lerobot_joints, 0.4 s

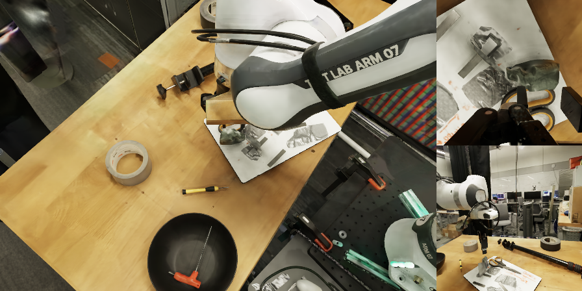R joints 25 1 -6 -139 2 141 55, 461 159 100, 0 2 -100, 62 78 1, 32. Camera 220 401 656, 35 -29 -89, -64 -77 0
{"j1.pos": 24.8, "j2.pos": 1.4, "j3.pos": -6.1, "j4.pos": -139.4, "j5.pos": 2.1, "j6.pos": 141.4, "j7.pos": 55.3, "grip.pos": 40}

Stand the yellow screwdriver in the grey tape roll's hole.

{"j1.pos": 27.4, "j2.pos": -0.1, "j3.pos": -2.2, "j4.pos": -141.1, "j5.pos": 1.9, "j6.pos": 141.2, "j7.pos": 19.7, "grip.pos": 40}
